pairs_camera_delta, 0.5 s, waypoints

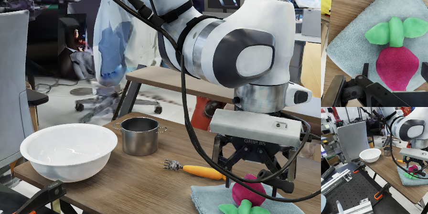R 168 153 741, -1 93 36, -93 -14 35, 80. Camera 459, 0 -93 -36

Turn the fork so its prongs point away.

position x=-16 y=-57 z=+5 rotation rx=-0.1 ry=-18.5 rz=-7.5 grip=+1
